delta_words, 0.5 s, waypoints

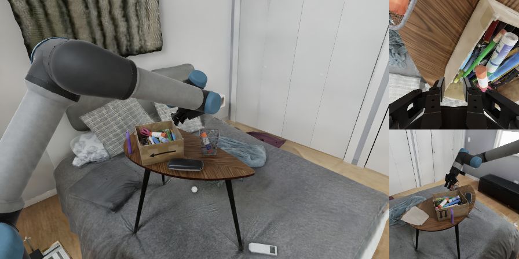R -79 435 991, -32 84 44, -76 5 -65, 29. Camera 586, -1 44 90, 100 1 0

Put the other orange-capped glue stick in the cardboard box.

R right 140 down 14 near 37 tipnear 18 ccw 2 tipright 4 open 1
